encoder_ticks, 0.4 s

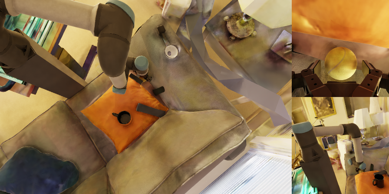R joints -137 12 81 -182 -90 115, 274 437 55, 0 -1 -100, -95 -31 0, 75. Camera 571 236 1350, -13 10 -99, 61 79 0
491,2184,2966,-27,1023,3356,75

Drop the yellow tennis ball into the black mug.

491,2182,2969,-31,1023,3355,62
